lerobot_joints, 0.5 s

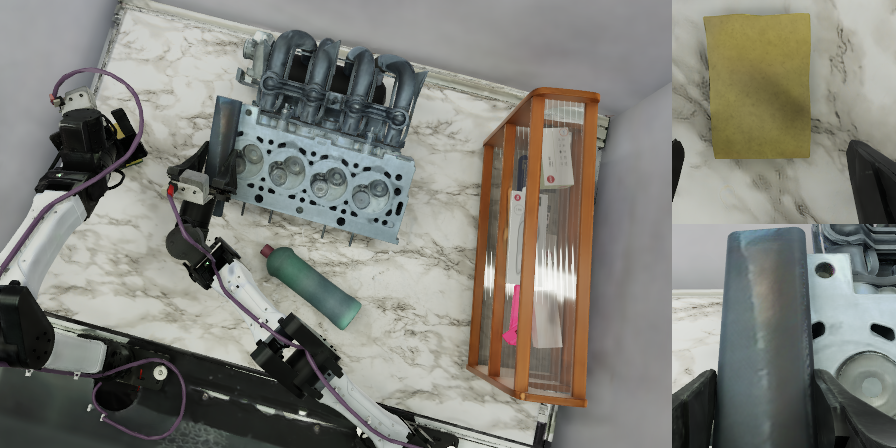R joints 61 155 120 50 60 -14, 449 190 161, 99 -1 14, -1 -100 1, 50. L joints 10 101 65 -14 -18 -21, 418 425 87, 54 42 -73, 60 -80 -1, 87. Camera 249 -94 1072, 13 4 -99, 25 -97 0
{"right_j1.pos": 61.4, "right_j2.pos": 154.5, "right_j3.pos": 120.0, "right_j4.pos": 49.9, "right_j5.pos": 60.1, "right_j6.pos": -14.2, "right_grip.pos": 57, "left_j1.pos": 9.8, "left_j2.pos": 101.3, "left_j3.pos": 65.1, "left_j4.pos": -13.8, "left_j5.pos": -18.3, "left_j6.pos": -20.8, "left_grip.pos": 100}

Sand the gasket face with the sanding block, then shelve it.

{"right_j1.pos": 62.7, "right_j2.pos": 146.6, "right_j3.pos": 114.6, "right_j4.pos": 47.9, "right_j5.pos": 62.2, "right_j6.pos": -15.9, "right_grip.pos": 34, "left_j1.pos": 9.8, "left_j2.pos": 101.3, "left_j3.pos": 65.1, "left_j4.pos": -13.8, "left_j5.pos": -18.3, "left_j6.pos": -20.8, "left_grip.pos": 100}
